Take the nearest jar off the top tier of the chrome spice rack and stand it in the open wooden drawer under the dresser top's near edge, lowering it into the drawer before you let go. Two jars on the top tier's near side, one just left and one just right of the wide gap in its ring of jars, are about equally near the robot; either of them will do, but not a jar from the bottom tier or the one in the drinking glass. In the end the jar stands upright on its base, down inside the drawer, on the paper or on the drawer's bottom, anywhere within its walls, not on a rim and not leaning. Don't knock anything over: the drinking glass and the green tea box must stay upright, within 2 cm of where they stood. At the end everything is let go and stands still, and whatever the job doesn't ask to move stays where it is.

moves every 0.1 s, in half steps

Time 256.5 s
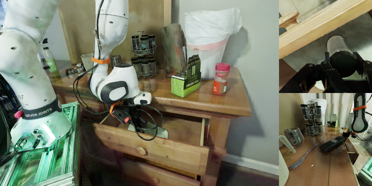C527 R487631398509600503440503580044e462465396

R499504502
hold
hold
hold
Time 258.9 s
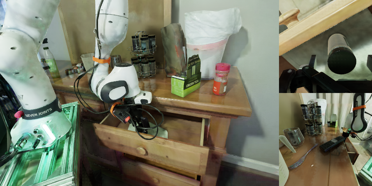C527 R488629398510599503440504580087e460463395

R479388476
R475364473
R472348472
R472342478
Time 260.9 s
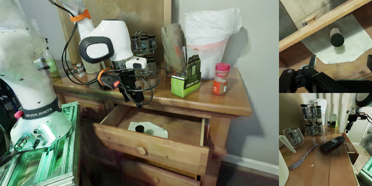C527 R484590393509600503440503580087e416433375

hold
hold
hold
hold
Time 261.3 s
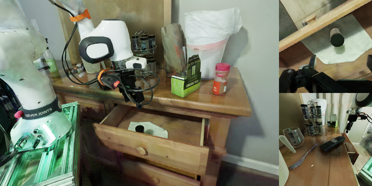C527 R484590393509600503440503580087e416433375

hold
hold
hold
hold
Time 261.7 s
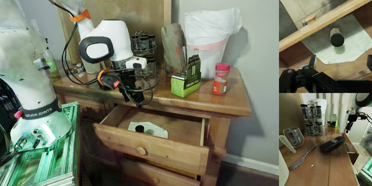C527 R484590393509600503440503580087e416433375

done
